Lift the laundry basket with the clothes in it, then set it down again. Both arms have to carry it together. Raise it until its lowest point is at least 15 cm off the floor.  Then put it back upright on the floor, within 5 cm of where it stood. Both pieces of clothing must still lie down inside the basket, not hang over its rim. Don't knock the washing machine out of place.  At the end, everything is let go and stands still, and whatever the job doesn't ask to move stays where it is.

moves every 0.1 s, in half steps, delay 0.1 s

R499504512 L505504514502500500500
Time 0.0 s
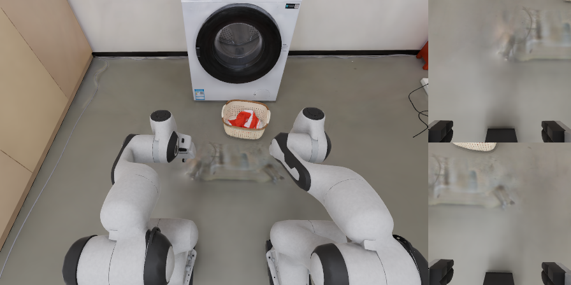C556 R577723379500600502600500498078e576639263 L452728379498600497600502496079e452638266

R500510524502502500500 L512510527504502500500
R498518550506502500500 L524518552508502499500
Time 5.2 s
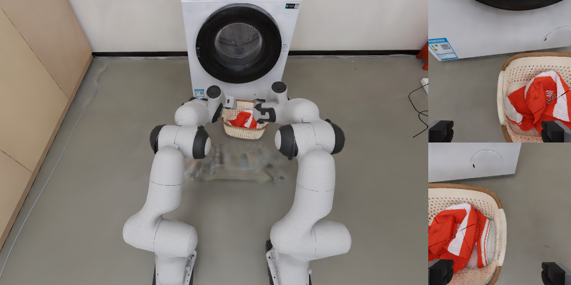C556 R575766485506594534598500482078e577667364 L503767494510587547598500480078e468677370

L501512508
L502510506
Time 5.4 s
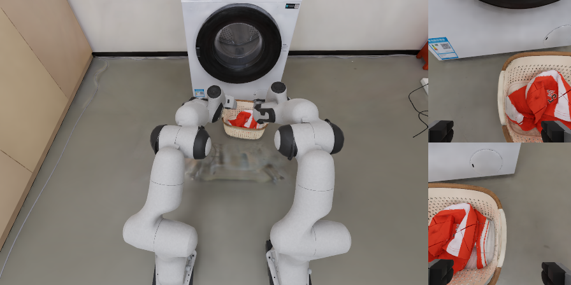C556 R574766485507594534598499482078e576668364 L503768494509588547598500481078e468678370

L500504504
hold
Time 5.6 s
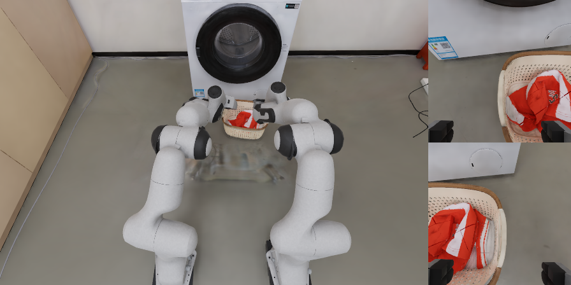C556 R574766485507594534598499482078e576668364 L503769495509588547598501481078e468679370

hold
hold
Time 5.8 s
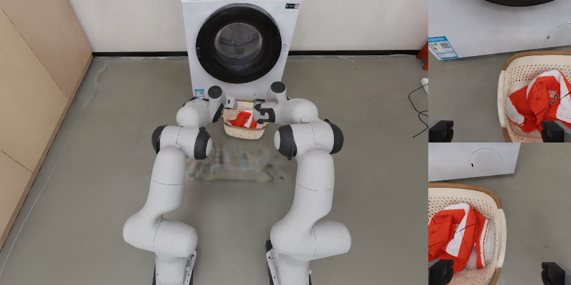C556 R575766485507594533598499482078e576668364 L503769495508588547598501481078e469679370

hold
hold
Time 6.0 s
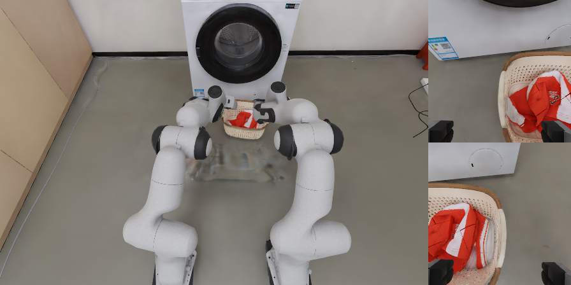C556 R575766485507594533598499482078e576668364 L503769495508588547598501481078e469679370

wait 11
R502510504 L502510504504500500500
R505522508 L505520510
R507544517 L510540525510502499500
R512564527 L513560539516502497500
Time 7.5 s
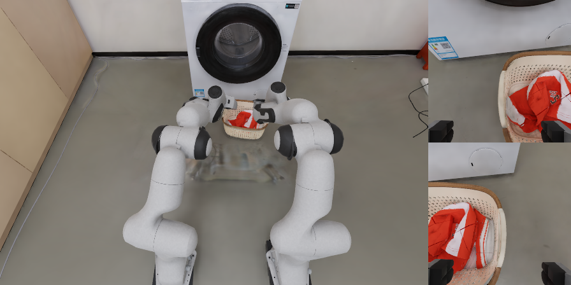C556 R575767485507594533598499482078e576668364 L503770495508588547598501481078e469680371

R515582539502502500500 L519578555520504496500
R518586547 L523584562522504496500
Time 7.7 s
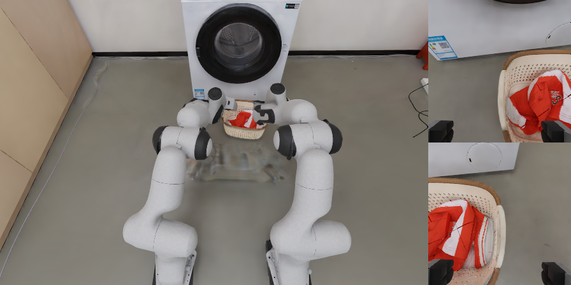C556 R575771485507595532598498481078e576671366 L503773496509587549598501481078e469683372

R514570545506502502500 L523570558520502496500
R512560545508502501492 L523558556518502497491
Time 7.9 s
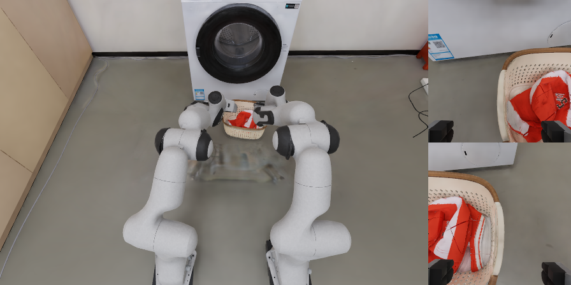C556 R576777486508595531598498481078e576675368 L504779499510585551598501480078e469688374

R508550544508502501492 L520546553516502499491
R507542542508502501500 L518536551514502499500
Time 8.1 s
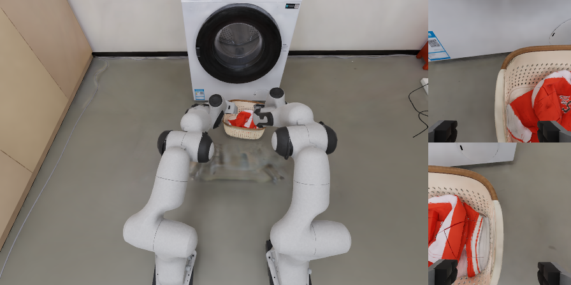C556 R577781488508595530598498481068e577679370 L505783501510584553598501480068e470694375

R505530534508500501505 L514524543512502499505
R505528532508500501487 L513524537510502499488
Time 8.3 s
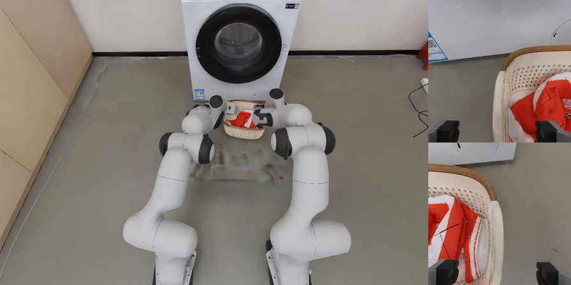C556 R577784489508595531598498480069e577681372 L505785503511583554598501480068e471698376

R504526530508500501487 L511522533508502499488
R506524528508500501495 L511522531508502499495
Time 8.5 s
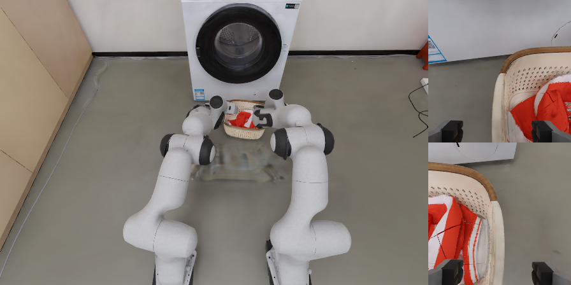C556 R577785490508595531598498480055e577683372 L506787505511583555598501480055e471701377

R506522526506500502507 L510522527506502500506
R506524524506500502487 L512522525506502500487
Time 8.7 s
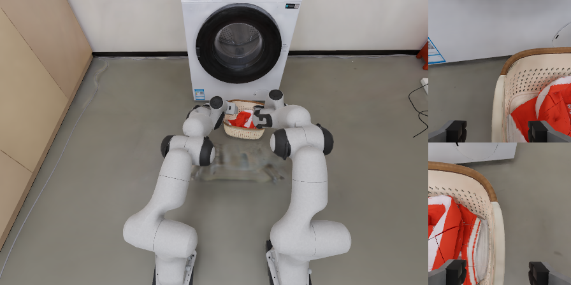C556 R578787491509595531598498480055e577685373 L506788506511582556598501480055e471704377

R504524524506500502487 L512522525504502500487
R504522524506500502483 L512518523504502500482
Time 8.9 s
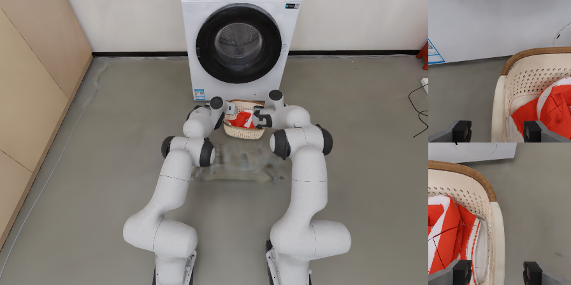C556 R578788491509595531598498480041e577686373 L506789507511582556598501480041e471706377

R504518522506500502493 L510516521504502500492
R504514520506500502483 L510514519504502500484
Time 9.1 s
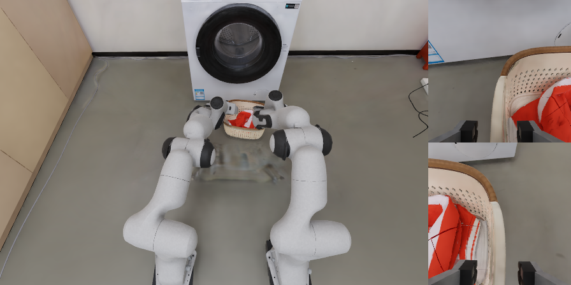C556 R578789492509595531598498480028e577687374 L506790508511582556598501480028e471708377

R503512518506500502500 L509512517
R503510518506500502486 L509510513504502500486
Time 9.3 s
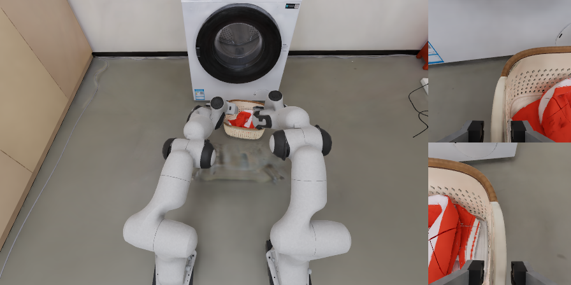C556 R578789492509595531598498480019e577688374 L506790508510582556598501480019e471709377

R503510516506500502495 L509508513
R503508512504500502486 L509508511504504500485
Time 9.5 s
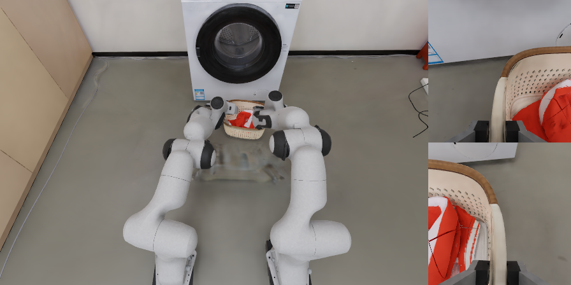C556 R578790493509594532598498480013e577689374 L506790509510582556598501480012e471710377

R501508508504500502489 L509508511504504500489
R500508506504500502489 L509506509504504500489
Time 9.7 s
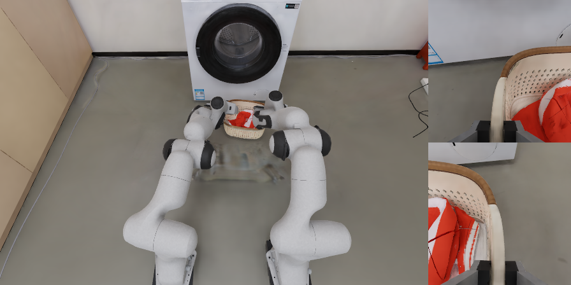C556 R578790494509594532598498480011e577689374 L506791509510582556598501480011e471711377

R500508504502500502489 L507506507504504500489
R498508504 L506506505
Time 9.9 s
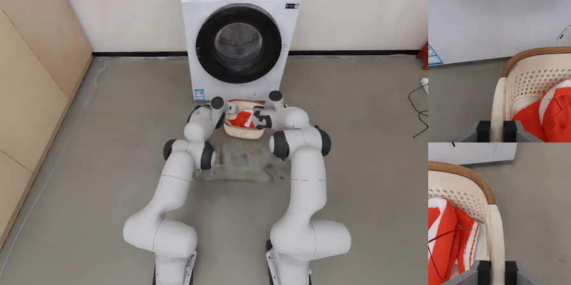C556 R578790494509594533598498480011e577689374 L507791509510582557598501480011e471712377

R498508504 L506506503
R498506502 L506506502
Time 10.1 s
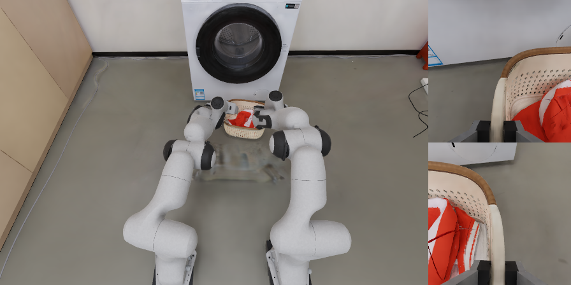C556 R578790494509594533598498479011e577689374 L507791510510581557598501480011e471712377

R498506502 L506506502
R498508502 L506506500
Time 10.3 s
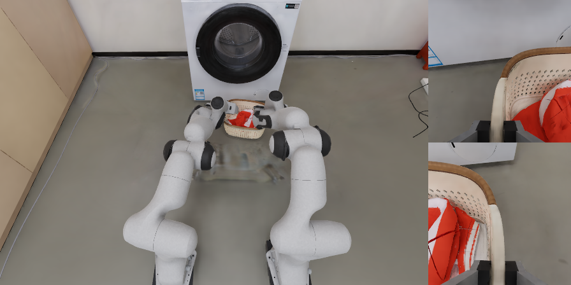C556 R578790494509594533598498479011e577689374 L507791510510581557598501480011e471713377

R498506502 L506506500
R500496500 L504496500500502500490
R500484500 L500484500
R500462500 L500462500
R500440498 L500440500
R500408498 L500408500
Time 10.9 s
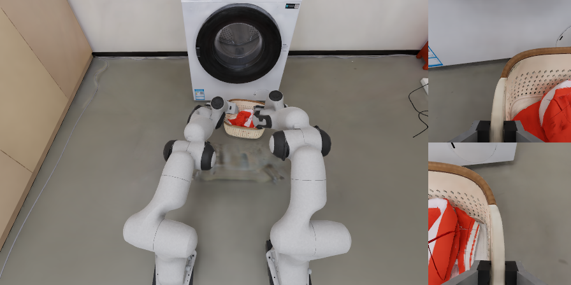C556 R579789494509594533598498479011e577689374 L507790510510581558598501480011e471712377

R500378496 L500380498
R497358490 L499360492
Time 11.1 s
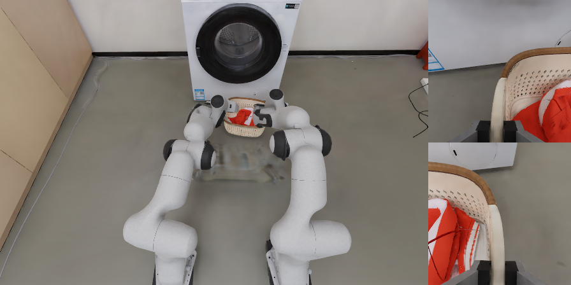C556 R579785496509593535598499479011e577688374 L507786511511580559598501480011e471710377

R496350480494498500490 L497354484
R496352474492498501490 L496358478494500500490
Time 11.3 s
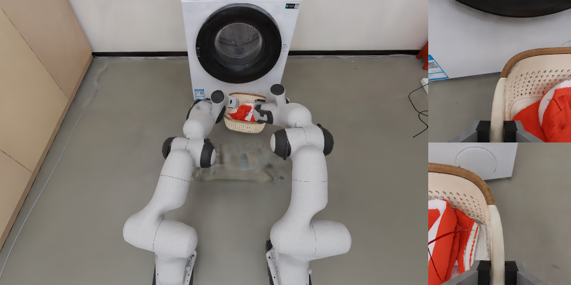C556 R579776498509593536598499478011e577684373 L507777513510579560598502480011e471705377

R495360468490498501490 L496366474492502501490
R495374464490498501490 L496382470492502501490
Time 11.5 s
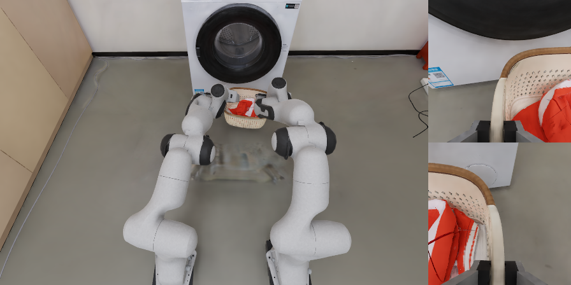C556 R579767499509593536598499478011e577679371 L507767514510579560598502481011e471699376

R495386464492498501490 L496394470492502501490
R493404464492498501490 L496412470494502498490
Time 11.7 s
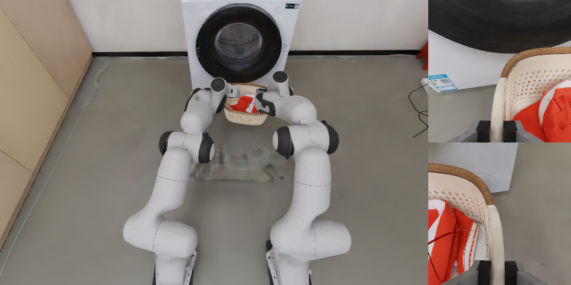C556 R579758499509593536598499478011e577675369 L507758514509580560598502481011e471694375

R493418464492498501490 L496426472494502498490
R493434466492498501490 L496442472494504498490
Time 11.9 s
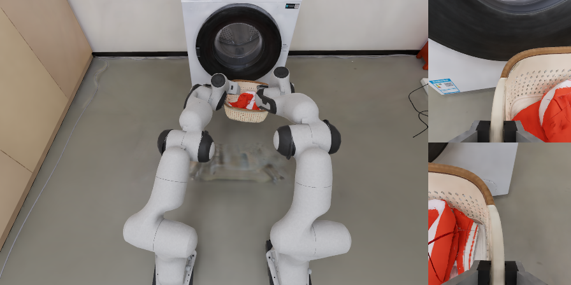C556 R579752498510593536598498478011e577672367 L507752513509580560598503481011e471690374

R493446466492498501490 L496452474494504498490
R493456468492498503490 L496462476494504498490
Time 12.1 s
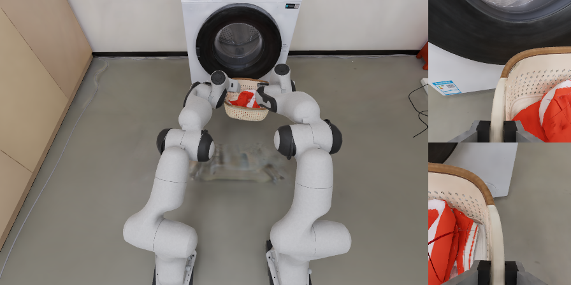C556 R579749498510593536598498478011e577671366 L507749513509580559598502482011e470688373

R493464468492498503490 L496468476494504498490
R494470470492498503490 L496474478496504498490
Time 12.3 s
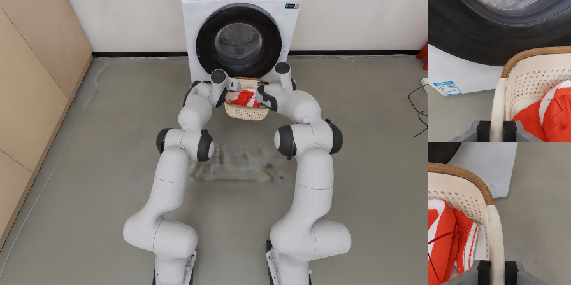C556 R579747498510593535598498478011e577670366 L507747513509580559598503482011e470687373

R494472470494498502490 L496478478496504498490
R494474470494498502490 L496480478
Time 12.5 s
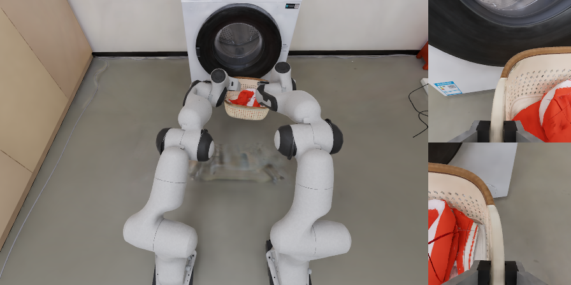C556 R579747498510593535598498478011e577670366 L507747513509580559598503482011e470687373

R494474470494498502490 L496480478
R494474470494498500490 L496480478
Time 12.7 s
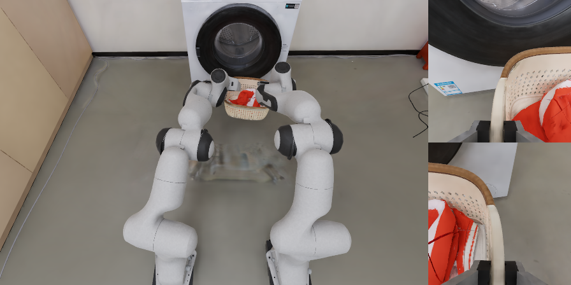C556 R579747498510593535598498478011e577670365 L507747513509580559598503481011e470686373

R494474474494498500490 L496482480
R494480478 L497488482
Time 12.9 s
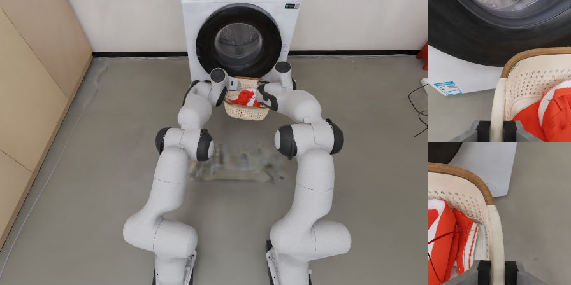C556 R579745497509593534598498478011e577668365 L507745512510580559598502481011e470685372

R495490484 L497498486
R497500490 L497508492
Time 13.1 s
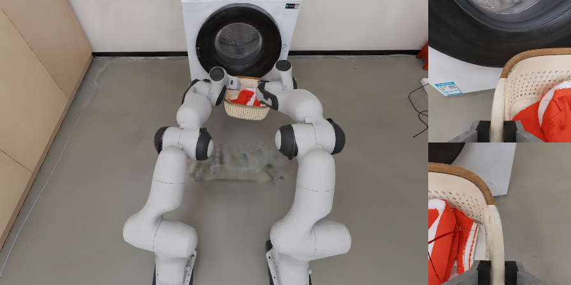C556 R579743495509594533598498478011e577667363 L507743511511581558598502480011e470682371

R500506496 L498514496
R500506502 L500512502
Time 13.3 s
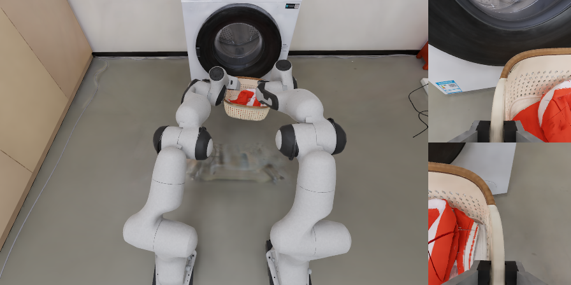C556 R578743494509594533598498478011e577666363 L507743510511581557598501480011e469681371

R500502506 L500508506
R501498508 L501504508
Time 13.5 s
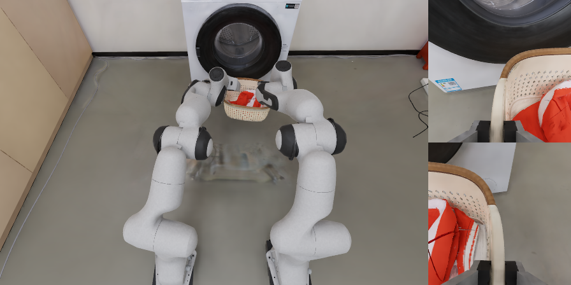C556 R578744493509594532598498479011e577665362 L507744509511582557598501480011e469681371

R501498508 L501502508
R501498508 L501502508
R501498508 L501502508
R501498508 L501502508
R501498508 L501502508
R501498508 L501502508
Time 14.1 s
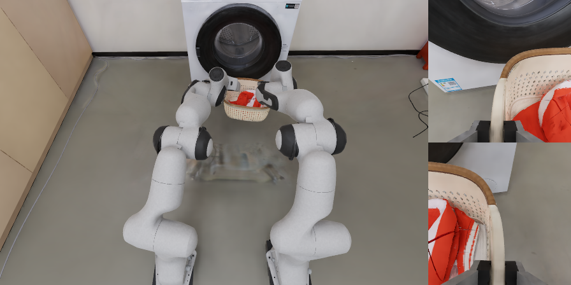C556 R578744493509594532598498479011e577665362 L507744509511582557598501480011e469681371

R501500508 L501502508
R500502506 L500502506
